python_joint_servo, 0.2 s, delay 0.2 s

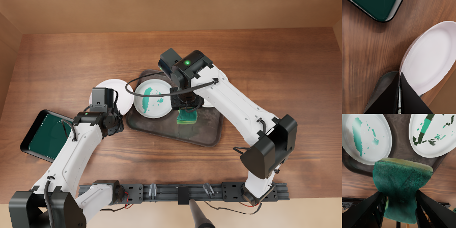R joints 39 114 107 -84 1 34, 294 -15 162, -1 -1 -100, 7 -100 1, 47. L joints -2 77 43 -37 -6 -105, 281 257 79, 33 8 -94, 91 23 34, 3. Camera 61 32 794, 31 1 -95, -2 -100 -1
right.servo_j([0.673, 1.995, 1.873, -1.461, 0.012, 0.594])
right.gripper.move(0.047)
left.servo_j([-0.036, 1.351, 0.758, -0.646, -0.107, -1.840])
left.gripper.move(0.003)

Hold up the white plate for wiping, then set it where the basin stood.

right.gripper.move(0.041)
left.servo_j([0.118, 1.489, 0.818, -0.574, -0.147, -1.899])
left.gripper.move(0.000)
